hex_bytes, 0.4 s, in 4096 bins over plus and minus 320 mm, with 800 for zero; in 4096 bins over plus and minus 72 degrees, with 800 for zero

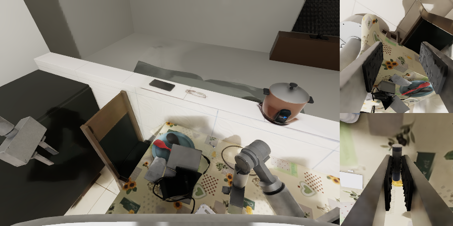R 273 772 250, 14 99 -6, 40 0 92, 9. L -512 605 377, 29 96 4, -12 0 99, 42. Base. Camera 850, -1 68 73, 100 1 0

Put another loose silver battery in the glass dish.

8078117807F380B7FFFFF8008008008008008008C5800800800
